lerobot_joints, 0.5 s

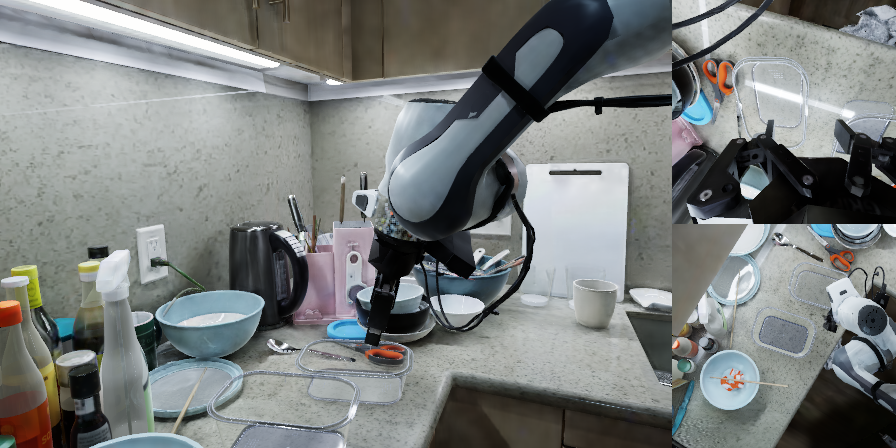R joints -14 16 16 -122 -7 157 -35, 656 25 141, 32 2 -95, -65 73 -21, 72. Camera 154 450 407, 81 -57 -16, -58 -81 -2
{"j1.pos": -14.0, "j2.pos": 16.3, "j3.pos": 16.0, "j4.pos": -121.5, "j5.pos": -7.4, "j6.pos": 157.0, "j7.pos": -35.5, "grip.pos": 81}

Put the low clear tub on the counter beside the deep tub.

{"j1.pos": -15.6, "j2.pos": 15.2, "j3.pos": 17.6, "j4.pos": -123.1, "j5.pos": -5.4, "j6.pos": 156.1, "j7.pos": -38.3, "grip.pos": 100}
